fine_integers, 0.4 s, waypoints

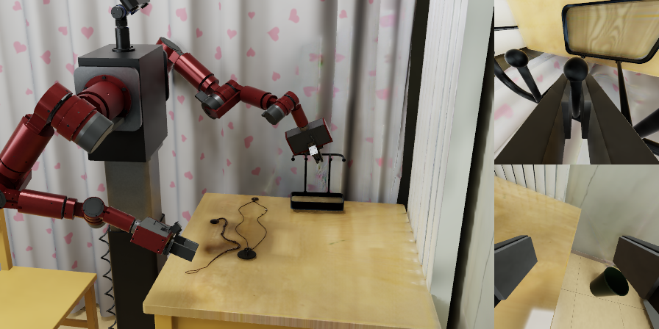R 286 -441 172, 92 -2 -39, 10 -95 28, 78. L 624 262 194, 38 31 -87, -92 2 -40, 6. Camera 566 -1712 883, -10 93 -34, 99 10 0
28582,-44094,17226,24491,3575,16180,7758,62408,26247,19450,-19064,18156,-893,627

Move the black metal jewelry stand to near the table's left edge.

28582,-44094,17226,24491,3575,16180,7758,62409,26265,19022,-19048,18161,-898,0
